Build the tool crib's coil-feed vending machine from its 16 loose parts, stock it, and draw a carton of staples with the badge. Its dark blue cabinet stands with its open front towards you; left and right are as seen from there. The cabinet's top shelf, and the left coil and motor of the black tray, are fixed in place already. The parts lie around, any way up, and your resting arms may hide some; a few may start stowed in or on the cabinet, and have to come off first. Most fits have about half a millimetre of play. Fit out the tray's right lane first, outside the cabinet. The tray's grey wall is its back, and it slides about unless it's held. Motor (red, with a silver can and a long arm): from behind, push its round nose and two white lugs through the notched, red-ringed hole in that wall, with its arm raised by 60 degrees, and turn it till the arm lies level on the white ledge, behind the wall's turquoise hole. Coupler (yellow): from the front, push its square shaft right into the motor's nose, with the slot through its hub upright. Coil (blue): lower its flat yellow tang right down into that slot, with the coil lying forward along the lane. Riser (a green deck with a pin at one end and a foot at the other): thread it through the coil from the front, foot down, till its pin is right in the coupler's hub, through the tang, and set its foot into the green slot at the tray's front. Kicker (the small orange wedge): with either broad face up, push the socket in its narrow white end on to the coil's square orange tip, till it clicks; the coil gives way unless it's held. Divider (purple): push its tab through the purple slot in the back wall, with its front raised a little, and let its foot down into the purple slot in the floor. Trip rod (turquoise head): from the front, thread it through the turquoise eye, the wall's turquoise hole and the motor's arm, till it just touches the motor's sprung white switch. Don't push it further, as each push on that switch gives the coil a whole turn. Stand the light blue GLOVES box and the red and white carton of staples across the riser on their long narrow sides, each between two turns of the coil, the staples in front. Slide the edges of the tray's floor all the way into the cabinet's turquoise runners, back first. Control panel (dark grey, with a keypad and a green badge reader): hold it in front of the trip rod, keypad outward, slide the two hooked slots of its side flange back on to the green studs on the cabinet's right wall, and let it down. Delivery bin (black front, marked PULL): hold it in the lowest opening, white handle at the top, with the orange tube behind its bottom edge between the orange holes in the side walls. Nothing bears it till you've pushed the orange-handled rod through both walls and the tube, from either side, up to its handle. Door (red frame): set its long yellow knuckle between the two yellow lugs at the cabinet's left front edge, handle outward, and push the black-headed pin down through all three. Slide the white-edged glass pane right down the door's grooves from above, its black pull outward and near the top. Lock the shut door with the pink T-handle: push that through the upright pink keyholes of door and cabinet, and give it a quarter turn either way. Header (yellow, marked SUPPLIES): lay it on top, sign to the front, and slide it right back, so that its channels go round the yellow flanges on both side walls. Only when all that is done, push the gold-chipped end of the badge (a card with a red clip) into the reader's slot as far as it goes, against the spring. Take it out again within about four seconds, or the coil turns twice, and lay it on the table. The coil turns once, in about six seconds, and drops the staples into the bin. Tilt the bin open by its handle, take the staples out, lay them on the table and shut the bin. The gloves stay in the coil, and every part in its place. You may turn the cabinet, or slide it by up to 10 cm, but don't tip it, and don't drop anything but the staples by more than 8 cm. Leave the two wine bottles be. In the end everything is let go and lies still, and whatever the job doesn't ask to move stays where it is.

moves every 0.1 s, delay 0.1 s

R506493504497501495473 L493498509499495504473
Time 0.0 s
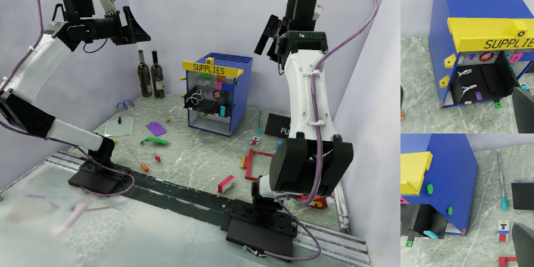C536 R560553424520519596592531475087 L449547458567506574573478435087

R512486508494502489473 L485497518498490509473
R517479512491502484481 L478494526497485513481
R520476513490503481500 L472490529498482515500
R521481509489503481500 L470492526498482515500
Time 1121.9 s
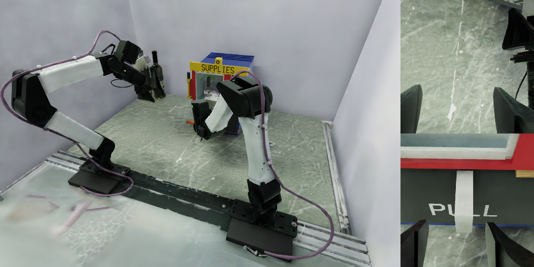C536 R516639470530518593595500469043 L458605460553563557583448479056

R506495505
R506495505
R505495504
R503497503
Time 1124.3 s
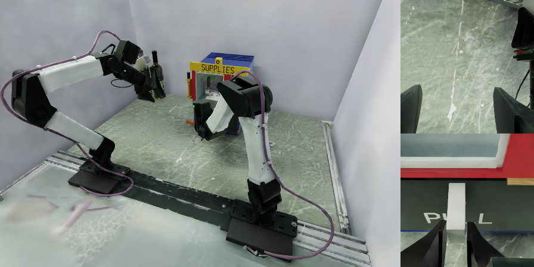C536 R517638470532516594595500468012 L458605460553563557583448479056

R497543471491500496500
R498544472491500495500
R499540476491500495500
R500538479492500495500
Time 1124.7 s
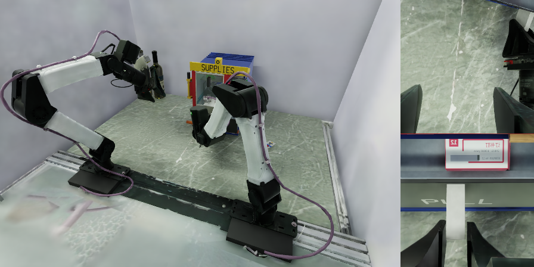C536 R516644466533516593594500467012 L458605460553563557583448479056

R501535481492499495500
R501533482492499495500
R501532484492498496500
R501530485493498496500
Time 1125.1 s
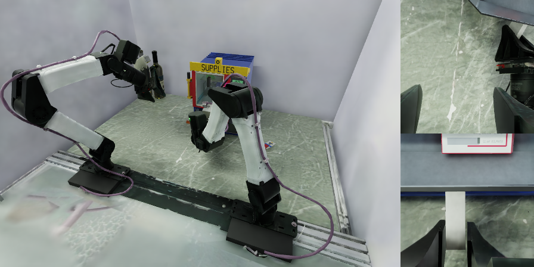C536 R515648464534517593594500466012 L458605460553563557583448479056

R501530486494498496500
R501528487494499496500
R501525489495499497500
R500521491497499498500
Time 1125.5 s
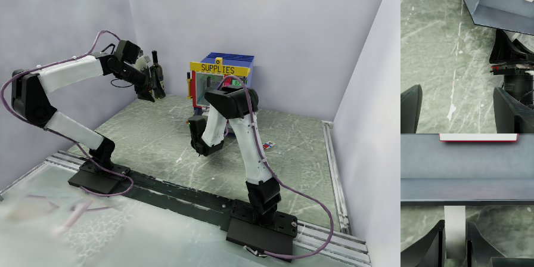C536 R515653463533518593594499466012 L458605460553563557583448479056

R501516492497499498500
R501514492497499498500
R501510492497499498500
R501508492497499498500
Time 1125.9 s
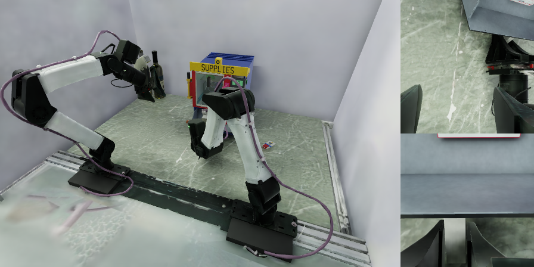C536 R515656462533518593594499466012 L458605460553563557583448479056

R501508492497499498500
R501507492497499498500
R501507493497499498500
R501506493497499498500
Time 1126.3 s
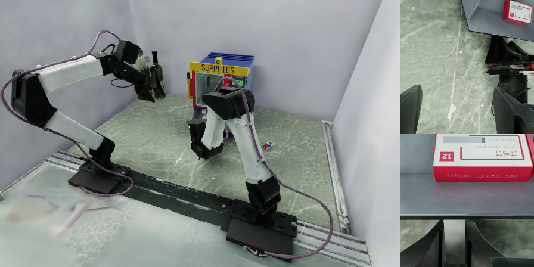C536 R515656462533518593594499467012 L458605460553563557583448479056

R501506494497499497500
R501506494497499497500
R501504496498500498516
R500502498499500500516
